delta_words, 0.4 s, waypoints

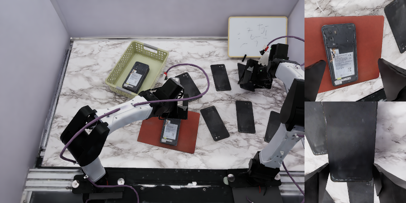R 422 874 577, -16 86 48, 95 27 -16, 75. L 70 849 412, 37 83 42, 93 -30 -23, 92. Camera 940, -2 87 49, 100 2 0

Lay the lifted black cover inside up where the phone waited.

R right 36 down 6 away 19 tipaway 1 cw 1 tipright 9 close 14 L left 9 down 30 near 13 ccw 2 tipleft 11 open 1
